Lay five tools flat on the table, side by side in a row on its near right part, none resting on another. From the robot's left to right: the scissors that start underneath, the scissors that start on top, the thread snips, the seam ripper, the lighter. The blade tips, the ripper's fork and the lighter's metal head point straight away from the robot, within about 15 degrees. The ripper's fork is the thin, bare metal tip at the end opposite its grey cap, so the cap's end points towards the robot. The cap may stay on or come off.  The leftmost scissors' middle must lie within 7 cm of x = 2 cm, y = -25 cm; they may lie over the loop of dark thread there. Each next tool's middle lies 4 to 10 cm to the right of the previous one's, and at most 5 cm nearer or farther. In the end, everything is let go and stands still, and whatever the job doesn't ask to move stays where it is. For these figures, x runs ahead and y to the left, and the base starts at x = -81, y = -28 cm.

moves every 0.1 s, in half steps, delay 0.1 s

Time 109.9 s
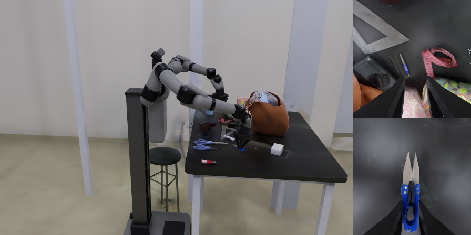C520 R588686640488599508586506551018e514601615 L577665755515599509449500586026e501597808

R476492506500538500490
R476494506500538500490
R476496504498538500490
R474496504498536500490
R476494506500536500490
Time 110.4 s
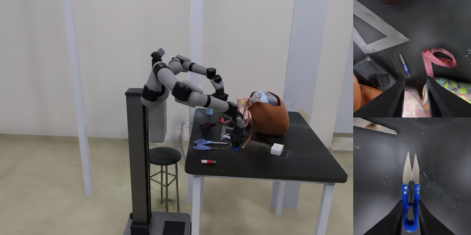C520 R581686642488599511598510518018e508596612 L577665755515599509449500586026e501597808

R476494504500538500490
R474496504500538502490
R474498504500536502490
R476496504500538500490
R474496504500538500490
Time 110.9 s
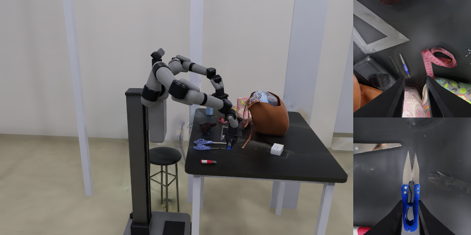C520 R574685643490598515598513482018e505594610 L577665755515599509449500586026e501597808

R474498504500536502490
R476500504500538502490
R476498504502538500490
R474500504502536500490
R474502500500538502490
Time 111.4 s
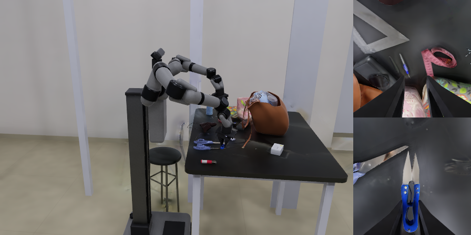C520 R566685645493598519585516450018e501594608 L577665755515599509449500586026e501597808

R474502502502538502490
R474502504502538502490
R472504500502538502490
R472504500502538502490
R472504500500538502490
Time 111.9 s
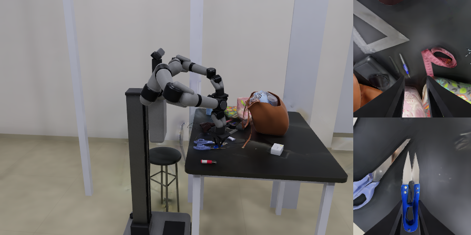C520 R558685646499597524559520422018e497596605 L577665755515599509449500586026e501597808

R476504500500538500490
R476504502502538500490
R474508500502540500490
R476510500502540500490
R476510500502538500490
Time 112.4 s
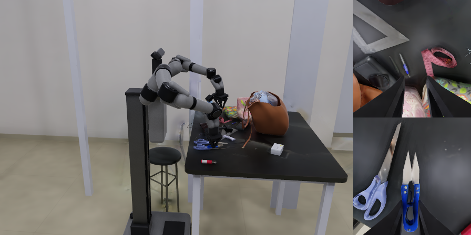C520 R552686647505597526531523408018e492595603 L577665755515599509449500586026e501597808

R478514498502538500490e483474507
R482516497502536498490e493460519
R505502492498522494490
R528492498497510490490
R516506501498506496490
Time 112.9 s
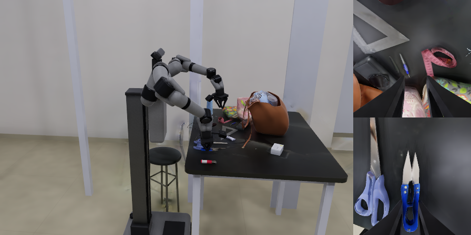C520 R547690648512596526505526404018e489590605 L577665755515599509449500586026e501597808

R504514498e515492511
R502514498498504500490
R514504501
R514504503500504496490
R508508501e513488511
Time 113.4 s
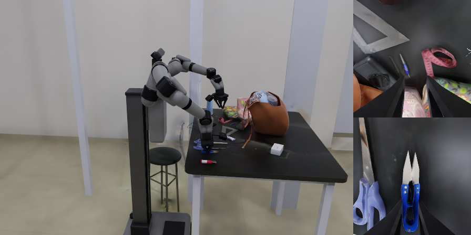C520 R546694647512596525501525403018e491589606 L577665755515599509449500586026e501597808

R506506500e511486511
R508496501
R516490503
R510494501
R508496501
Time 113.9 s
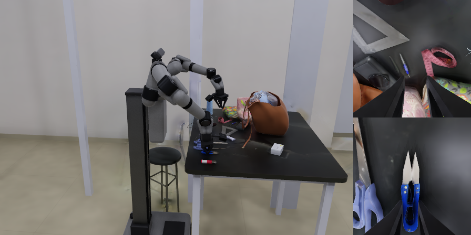C520 R546695647512596524500525403018e492588607 L577665755515599509449500586026e501597808

R508496501
R506496502
R504498502
hold
hold
hold
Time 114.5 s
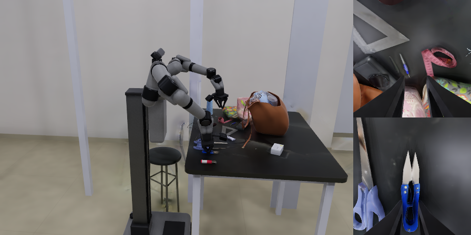C520 R547695647513596525500525403018e492588607 L577665755515599509449500586026e501597808

hold
R500500498500500500514
R500500498500500500514
R500500500500500500513
hold
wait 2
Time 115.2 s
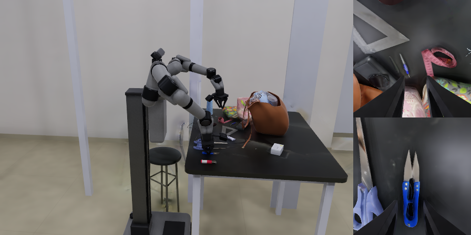C520 R547695647513596525500525403031e492588607 L577665755515599509449500586026e501597808

hold
R500476496
R502456494
R507436461494496502500
R511430429488492505500
R517430410486492505500e479452516
R517436406486492505500e485456519
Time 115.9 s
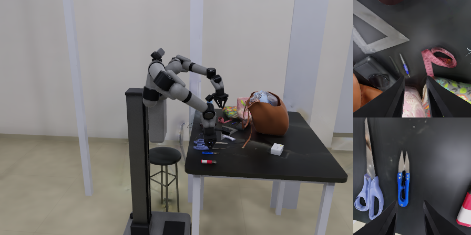C520 R549683639510597522503521402031e488582608 L577665755515599509449500586026e501597808

R515436411484490505508
R516436417486490505508
R515440415486490505509
R515438411484490505506
R511440413484490505508
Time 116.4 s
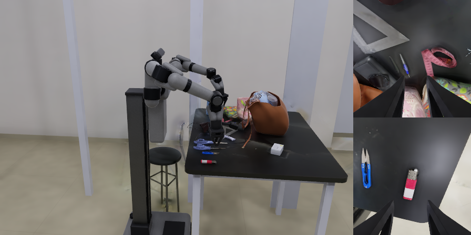C520 R553667615504599510511510401041e485575611 L577665755515599509449500586026e501597808

R513440415486490505505
R509452433488494505505
R506464451492496503500
R500484478
R499492492
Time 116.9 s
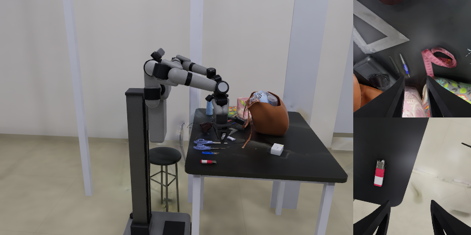C520 R556655598501600501518501402048e486572612 L577665755515599509449500586026e501597808

R496498498
R496498498
R496498498
R498498498
hold
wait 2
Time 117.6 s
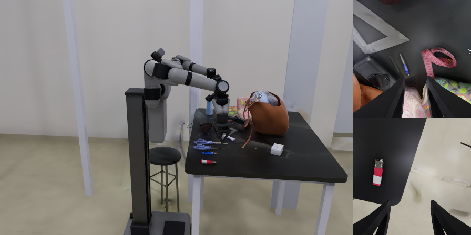C520 R556655598501600501518501402048e486572612 L577665755515599509449500586026e502599808

hold
L514506503500498498500e506510500
L549524514500492496500e526542494
L584554524498482496500e547582486
L594584523496478502500e558608473
L581598510496478506500e559614459
L560592497497482508500e549596456
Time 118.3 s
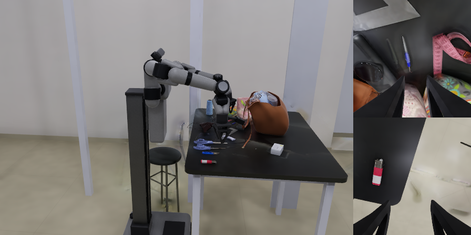C520 R556655598501600501518501402048e486572612 L594678761515598510438501578026e510613805

L533564487496490506500e531562465
L511526491e513526485
L502502498
L502496504
L502494504
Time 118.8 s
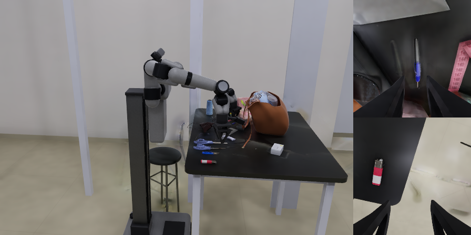C520 R556655598501600501518501402048e486572612 L600689760510599508433501574026e516625799

L502494504
L502496504
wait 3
L500502500
L500506502
L500506502
L502508500498498500500e504484500
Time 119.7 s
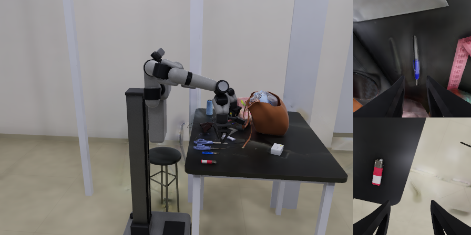C520 R556655598501600501518500402048e486572612 L600689761511599510433500574026e516625799

L500510500e506482498
L500508498
L504504502498496500500
L502504502
L502506498
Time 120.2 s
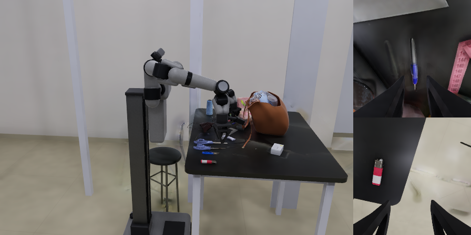C520 R556655598501600501518500402048e486572612 L600691762509599510432499574026e516624799

L502508494
L500512496e504488498
L500512498e504486498
L502504498
L506500500
